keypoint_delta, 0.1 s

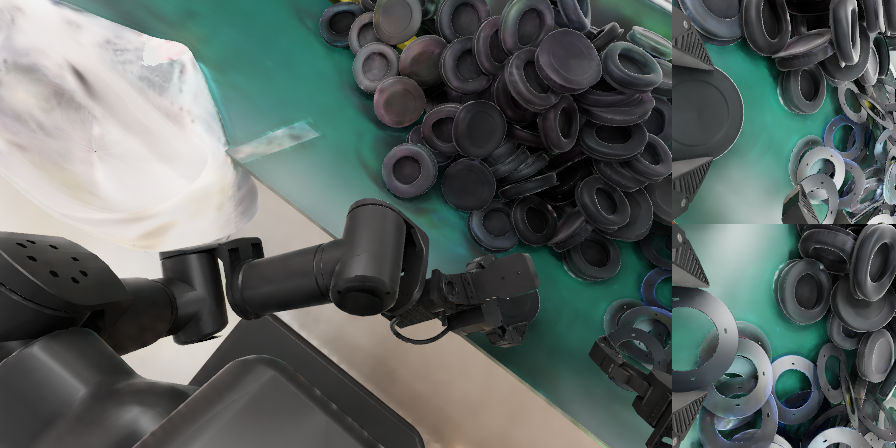R 461 731 15, 23 85 47, 93 -5 -36, 94. L 284 740 99, 68 72 14, 21 -2 -98, 82. Camera 793, 0 96 29, 100 0 0

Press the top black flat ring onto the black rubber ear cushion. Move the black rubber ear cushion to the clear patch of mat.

R502491495513503472444509524 L529515499489500525518497448
